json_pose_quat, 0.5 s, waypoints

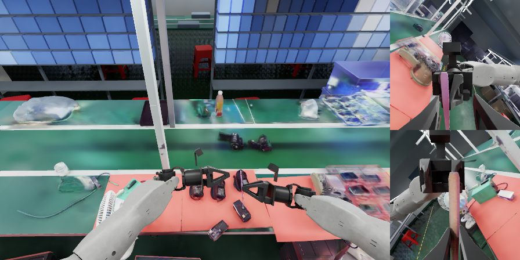R 549 -120 247, 16 99 5, 70 -7 -71, 9. L 574 -46 294, 7 -99 7, -71 0 70, 36. Base. Camera 156 58 868, 76 1 -66, 1 -100 0
{"right": {"position": [0.549, -0.120, 0.247], "rotation": [0.648, -0.656, -0.207, -0.327], "gripper": 0.009}, "left": {"position": [0.574, -0.046, 0.294], "rotation": [0.664, 0.639, -0.239, 0.305], "gripper": 0.036}, "base": [0.000, 0.000, 0.000]}

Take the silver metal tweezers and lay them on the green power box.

{"right": {"position": [0.547, -0.111, 0.261], "rotation": [0.670, -0.631, -0.200, -0.336], "gripper": 0.000}, "left": {"rotation": [0.664, 0.640, -0.239, 0.305]}}
